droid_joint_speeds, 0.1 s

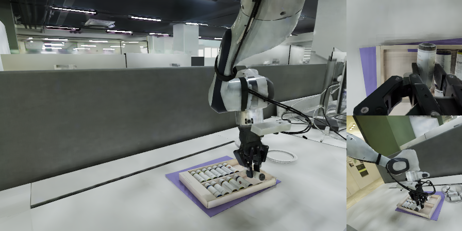R joints 40 53 -48 -116 55 129 -34, 509 -78 47, -21 5 -98, 18 98 1, 23. Camera 145 492 404, 81 -54 -23, -56 -83 -2

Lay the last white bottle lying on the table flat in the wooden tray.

[0.00, 0.01, 0.00, 0.00, 0.01, 0.00, -0.01, 1.00]
